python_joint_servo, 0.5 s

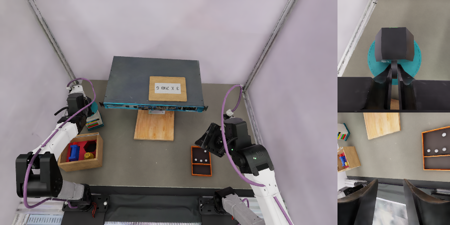R joints 19 49 68 -64 -8 42, 185 -195 279, 61 36 -71, -15 -83 -54, 46. L joints 2 82 55 -4 -16 -10, 415 368 174, 80 31 -51, 36 -93 0, 9. Camera -140 -46 964, 57 -1 -82, 2 -100 3
right.servo_j([0.328, 0.851, 1.190, -1.123, -0.133, 0.728])
right.gripper.move(0.046)
left.servo_j([0.038, 1.439, 0.962, -0.073, -0.284, -0.170])
left.gripper.move(0.009)

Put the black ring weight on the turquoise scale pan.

left.servo_j([0.033, 1.440, 0.965, -0.092, -0.290, -0.170])
left.gripper.move(0.000)
